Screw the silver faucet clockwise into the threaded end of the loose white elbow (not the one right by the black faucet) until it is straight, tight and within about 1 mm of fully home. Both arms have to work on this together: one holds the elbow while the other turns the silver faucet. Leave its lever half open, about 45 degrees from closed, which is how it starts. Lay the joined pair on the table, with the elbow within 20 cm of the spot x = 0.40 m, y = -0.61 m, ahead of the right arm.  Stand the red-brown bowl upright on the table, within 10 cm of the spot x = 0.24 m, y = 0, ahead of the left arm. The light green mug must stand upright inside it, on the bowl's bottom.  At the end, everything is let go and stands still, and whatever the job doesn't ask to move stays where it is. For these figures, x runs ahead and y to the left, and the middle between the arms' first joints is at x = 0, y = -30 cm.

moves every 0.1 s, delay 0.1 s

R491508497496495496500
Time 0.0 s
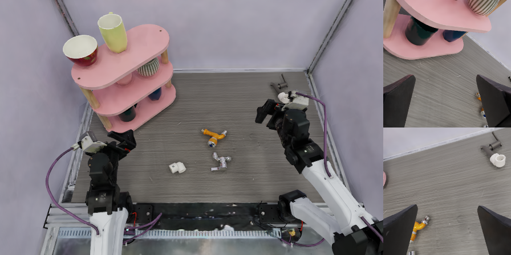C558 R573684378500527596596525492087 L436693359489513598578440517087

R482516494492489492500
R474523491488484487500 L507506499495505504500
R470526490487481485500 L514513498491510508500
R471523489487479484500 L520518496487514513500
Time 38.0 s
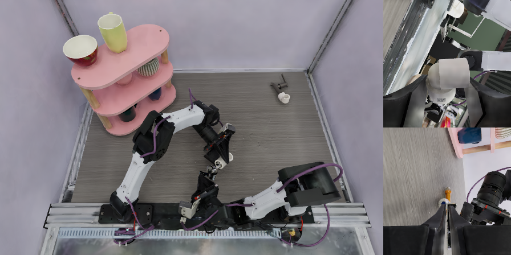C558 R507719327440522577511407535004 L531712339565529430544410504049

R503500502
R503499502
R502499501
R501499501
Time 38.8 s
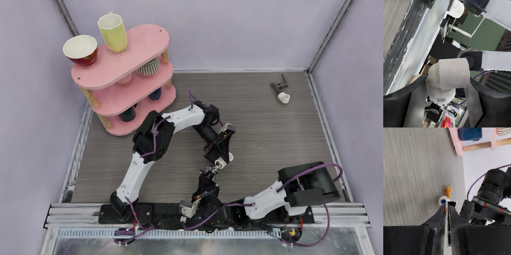C558 R508719327442522578511407535004 L531712339565529430544410504049

R500494500500500500528
R500494500500500500521
R498493499
R493493497498496504500
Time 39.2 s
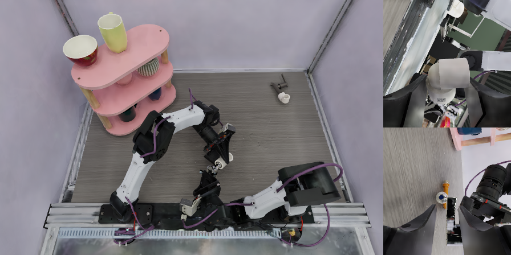C558 R510719329445522581509406532032 L531712339565529430545411504049

R492493498498495505500
R491494499498495505500
R492495501498495504500
R492496499498494503500
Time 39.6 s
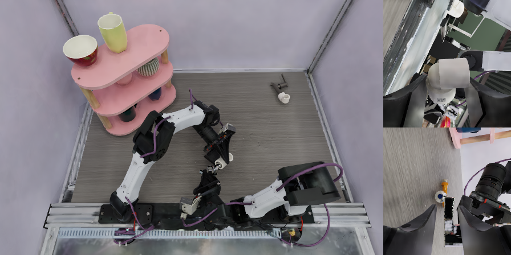C558 R510719330446522582511406532032 L531712339565529430544410504049

R492498497498494503500
R493498495498494503468
R493498495498494503468
R493499494498494502479
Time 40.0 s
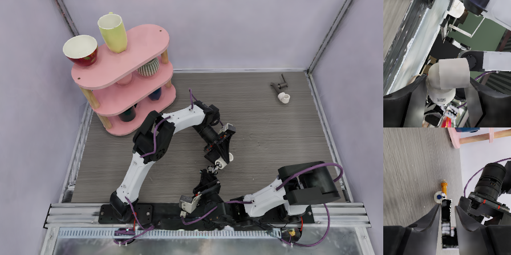C558 R510719331446522582511406532015 L531712339565529430544410503049

R493498495498494502486
R494498495498494502486
R494499495498494502486
R494499495499495502490
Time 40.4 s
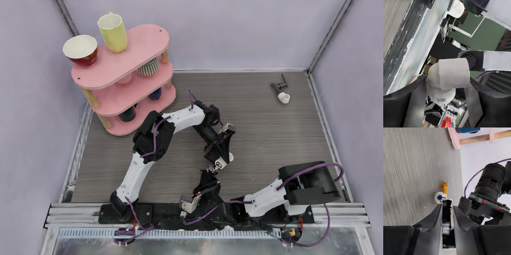C558 R510718331445522581512406533015 L531712339565529430544410504049

R495499496499496501490
R495499495500493502490
R495498494501490503490
R495498492501486505490
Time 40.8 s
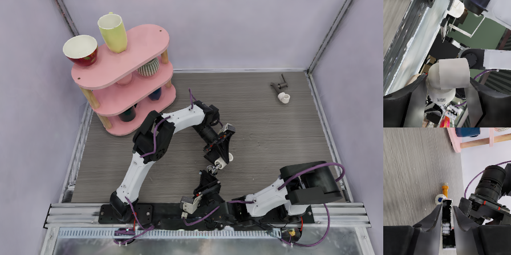C558 R510718330441521578511406533015 L531712339565530430545411504049

R495497492501485506490
R495497493501489505490
R495498495500493503490
R496498496500496502490
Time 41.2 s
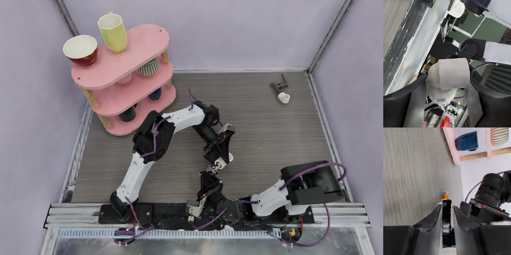C558 R510718329432517571512407534015 L531712339565530430545411504049

R496499497
R496499497500498501518
R496499497500498501518
R496499498500498501517
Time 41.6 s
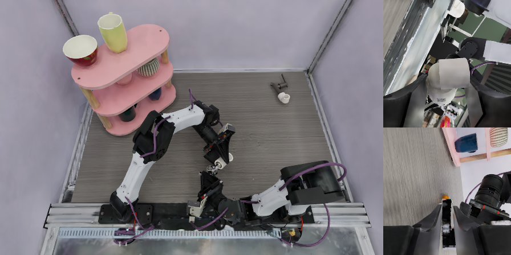C558 R509718328430517569512407534030 L531713339565530430545411503049

hold
R502502502
R503503502500503498500
R503503502500503498500
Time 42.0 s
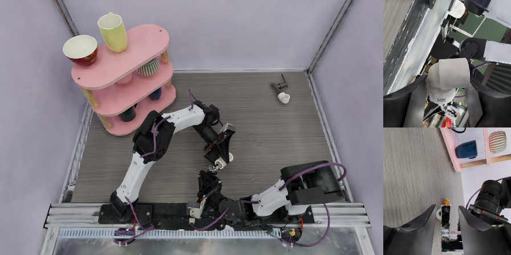C558 R508717328428516568512407535031 L531713339565530430544410503049

R503503503500503498500
R503502503500503498500
R502502502
hold
hold
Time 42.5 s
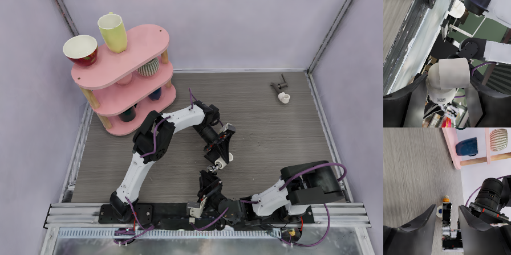C558 R509718329430517569510407534031 L531713339565530430544410503049

hold
R498498500
hold
hold
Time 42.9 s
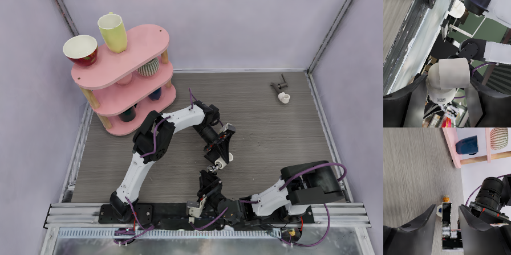C558 R509718329431517570511407534031 L531713339565530430544410503049

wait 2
R503497492
R505495484
R509491476
R511487471
R513486475 L502500500507503499490
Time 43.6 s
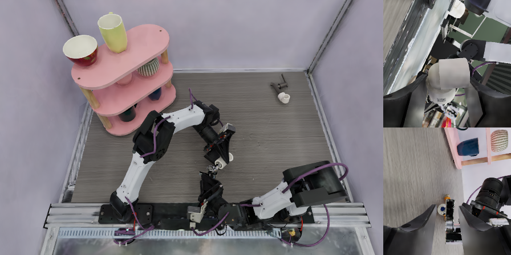C558 R510717322429518568510407534031 L531713339565530430544410503049

R513489480 L503500501515506498490
R511495490501503500500 L505501502522509498490
R509498497501503499500 L506501503527511497490
R506498501 L506502503530512497490
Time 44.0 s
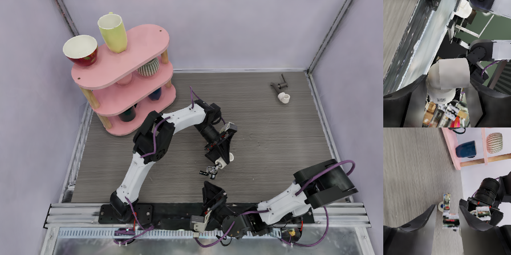C558 R512714317429517569511407534031 L532713339562537431541410489049

R505498501 L505504503530513498490
R503497500 L505504505531513498490
R502496500 L505501506532514498490
R502496499 L506501507532514498490
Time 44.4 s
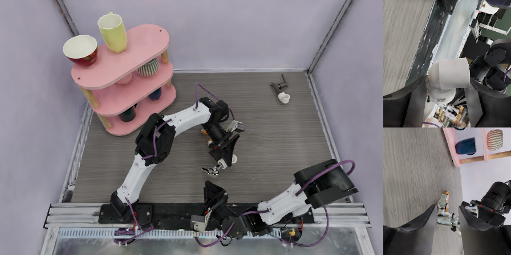C558 R513714317430517570511406534031 L534715339555552434536414462049

R501498499 L506501508532514498490
L507500510533514498490
L508500511533514498490
L510498512533514498490
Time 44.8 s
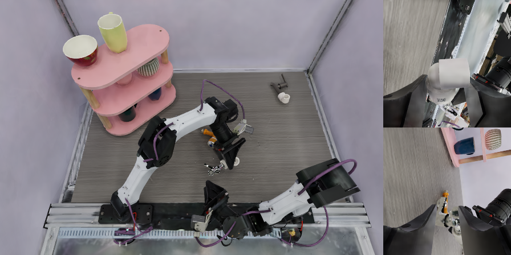C558 R513714317430517570512407534031 L536717339547566442527426438049

L512496514534514497490
L515495515534514497490
L517495517534514497490
L522495519535513496490
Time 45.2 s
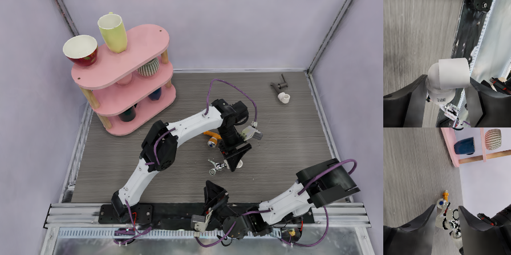C558 R513714317430517570512407534031 L540718339540579453515444419049

L525498522535512496490
L530504525535511496490
L536507531535511494490
L542513538536511493490
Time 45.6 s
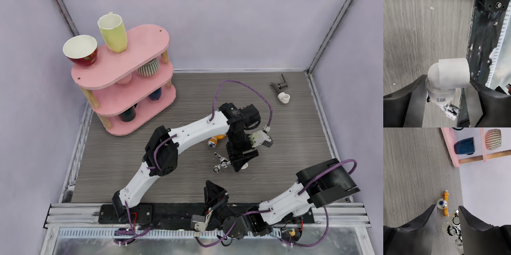C558 R513714317430517570512407534031 L545717340538587469501466406049

L543520542535511493490
L543524546535512494490
L543524548536513494490
L542522550536514494490
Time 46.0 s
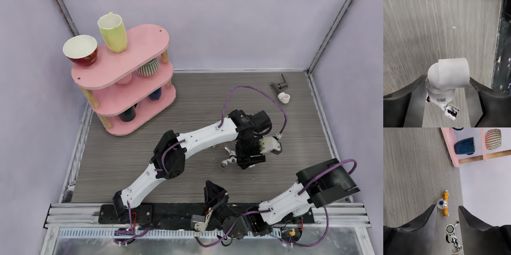C558 R513714317430517570512407534031 L554725347537592485487489401049

L541521550536515495490
L539520550536516496490
L537521550536517497490
L532520546533516498490
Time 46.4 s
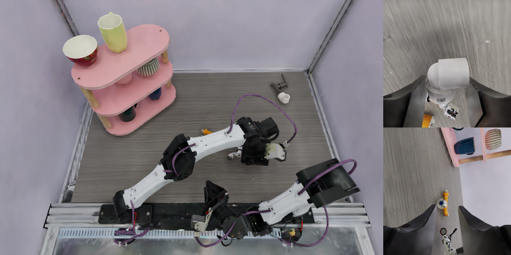C558 R513714317430517570512407534031 L561734354536593498472509404049

L529517542531514499490
L526510536526510497490
L523506531521506496490
L518503524516503496490
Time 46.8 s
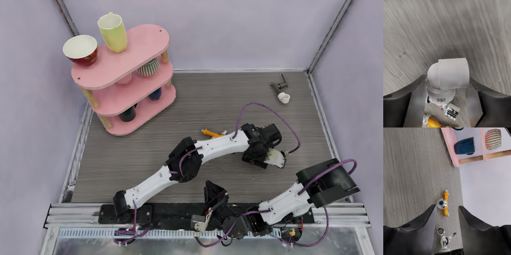C558 R513714317430517570512407534031 L565741361535593510457526413049

L515502520513501497490
L512501518511499497518
L511501516510498497518
L511500515510498497517
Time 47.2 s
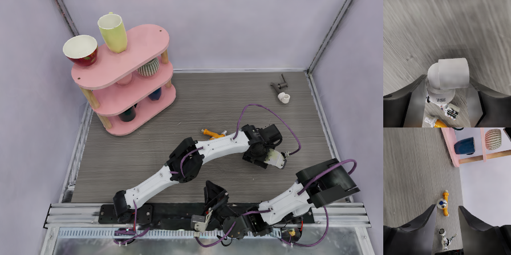C558 R513714317430517570512407534031 L566742363535593513455529415064

L511500515509498497500
L510501513508498497500
L508500509506498498500
L505500507504499498500
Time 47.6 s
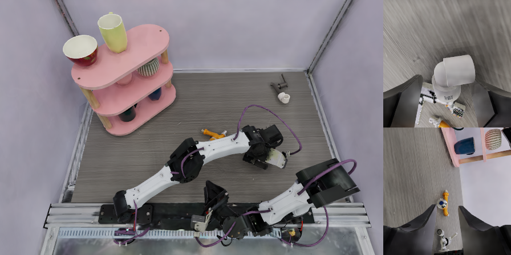C558 R513714317430517570512407534031 L569742365537591518456534417065

L502500504
L500501502
L496493499
L492485497
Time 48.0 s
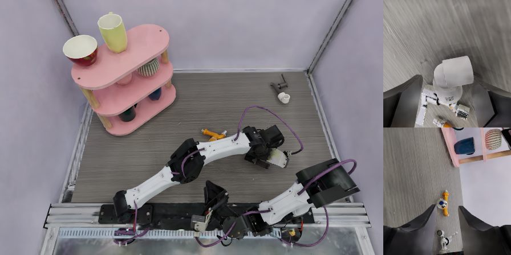C558 R513714317430517570512407534031 L570742366539590521457537418065

L489475495
L486465494
L474457497498495502500
L464449501497491502500
L459447504496488502500
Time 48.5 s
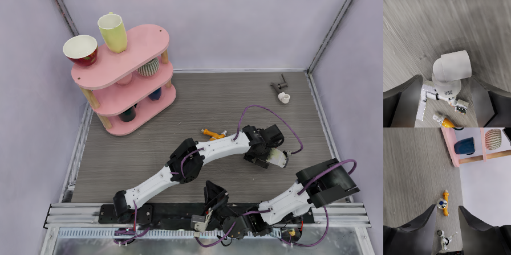C558 R513714317430517570512407534031 L567737366537591521458536417065

L454450507495485502495
L449457511495483503495
L443462512494482504500
L453469507495485504500
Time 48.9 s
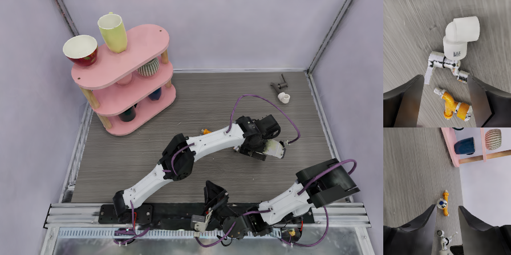C558 R513714317430517570512407534031 L558726369533591524468535412061

L455467505495486502500
L455465504496485501500
L449462504495484501500
L456464505496486500500
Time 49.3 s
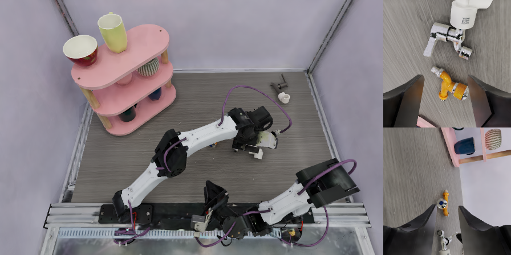C558 R513714317430517570512407534031 L548721372529592525478532408061

L455463506497486499494
L454465504497486499494
L449466503496485499500
L457468502497487499500
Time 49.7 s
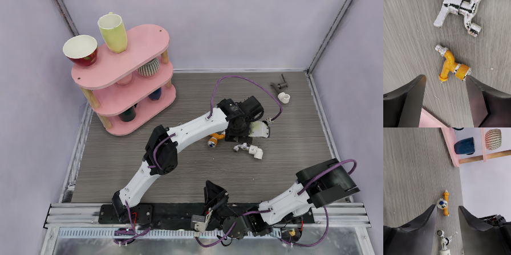C558 R513714317430517570512407534031 L540714376528592528488532406056

L456466503497486498500
L455467502497486498500
L450467501497485498500
L456471500497487498500
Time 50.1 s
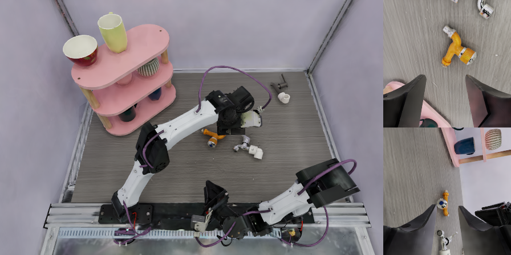C558 R513714317430517570512407534031 L531706379527591531500532405055

L455469500498487497495
L455468500498486496495
L451468500498485496500
L458472498498487496500
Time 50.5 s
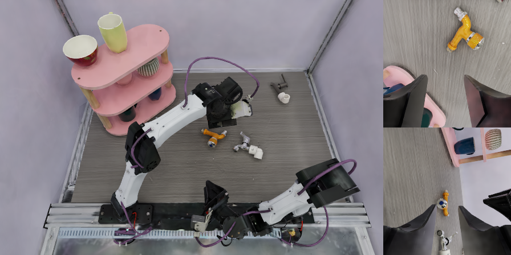C558 R513714317430517570512407534031 L522699382527590534511532406051

L457471498499487495500
L457472497499488495500
L453470499499486494500
L460473498499488494500
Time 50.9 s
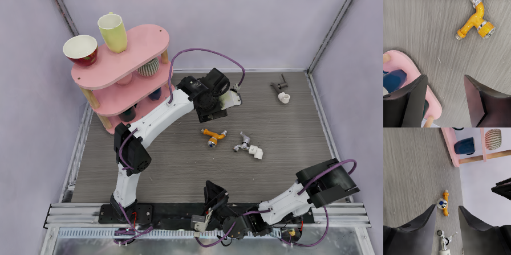C558 R513714317430517570512407534031 L510691386527588540525533409051

L459473497500488494494
L460473495500488493494
L456472497500487492500
L462475497500489493500
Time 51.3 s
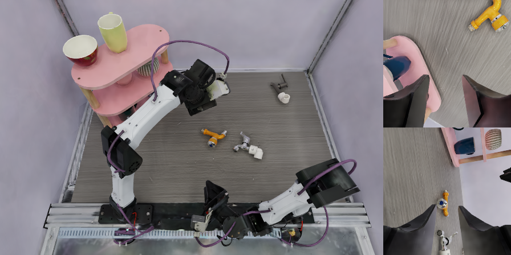C558 R513714317430517570511407534031 L500683389527584546537535414045

L463474496500489492500
L465475494501490491500
L461472496501489490500
L466476494501491491500
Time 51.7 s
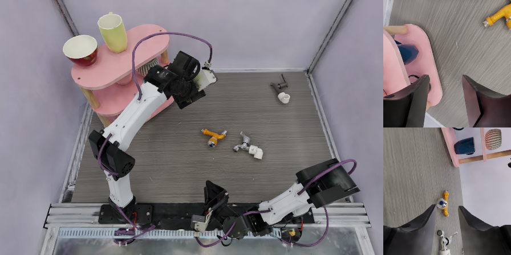C558 R513714317430517570511407534031 L490677392527581553549536420045

L468473496502491490494
L470472496503491489494
L466468498504489488500
L471471497504491489500
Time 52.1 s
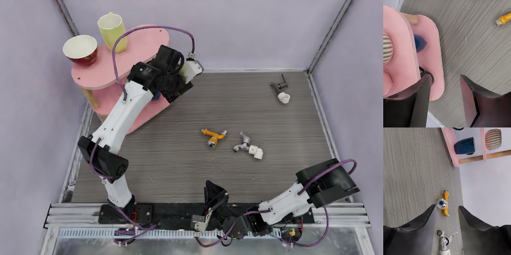C558 R513714317430517570511407534031 L480671395526577558559535427040

L472466497506491488500
L473462498508492487500
L468458501510490486500
L474461500510492488500
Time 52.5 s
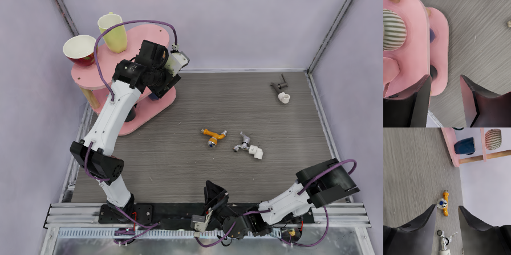C558 R513714317430517570511407534032 L472666397524574563567534434040

L475459500511492488500
L476458501511492487500
L470456503512490486500
L474461501511492488500
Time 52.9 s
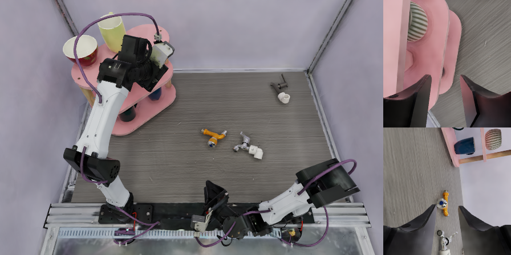C558 R513714317430517570511407534032 L463659399522568570575534444040

L475461500511493488500
L476460500511493488500
L470456503513491487500
L476462501511493489500
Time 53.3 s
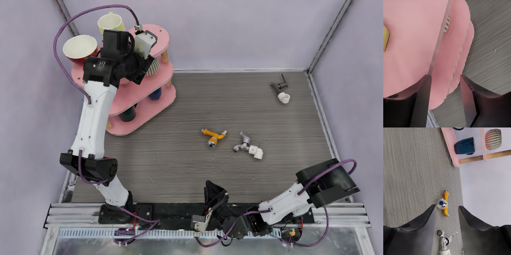C558 R513714317430517570511407534032 L451650403518559579584532457040

L476466502510493489500
L475468503510493489500
L468466506511491488500
L475474506508493490500
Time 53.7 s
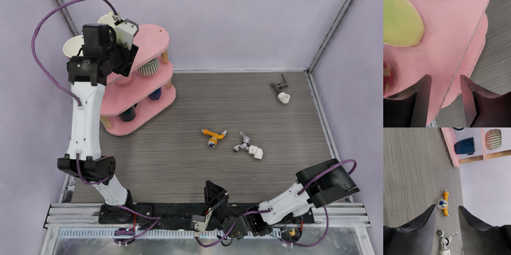C558 R513714317430517570511407534032 L441642404513551585590529469040

L475478508507493489500
L476480508507493489500
L472481508507492488500
L473480507507492489500
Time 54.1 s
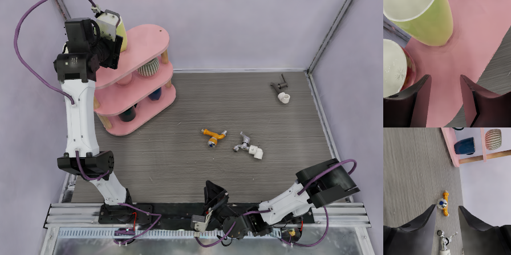C558 R513714317430517570511407534032 L431639408507546588595524480040

L487482504506496491500
L492486504505498492500
L494490503504499492500
L491491504504498493500
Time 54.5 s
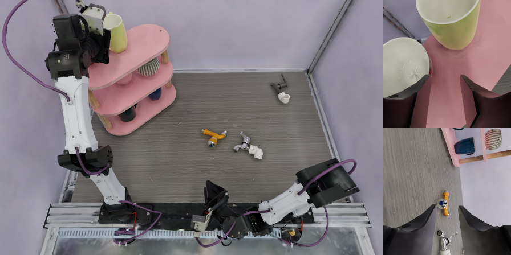C558 R513714317430517570511407534032 L426637410504544590597520486040

L490491504504498493500
L493490503504498494500
L494489502505499494500
L495488502505499494500
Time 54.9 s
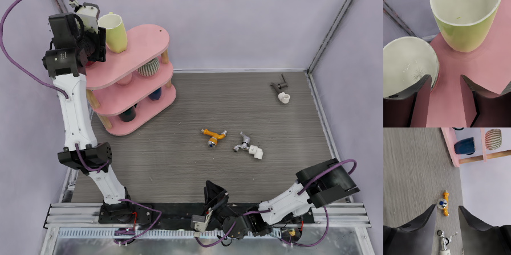C558 R513714317430517570511407534032 L422637413502543590598516490040

L494489501504499494500
L495490502504499495500
L498491500503500496500
L501492497503501496500
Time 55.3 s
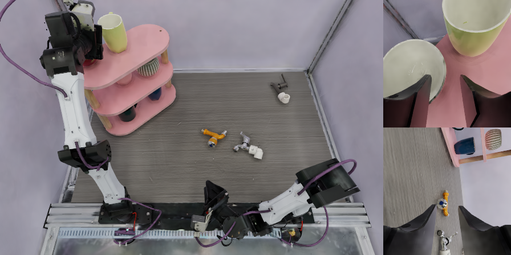C558 R513714317430517570511407534032 L420637414501542591599514493040

L502491497503501497500
L502491496503502497500
L502491496503502497500
L502491496503501497500
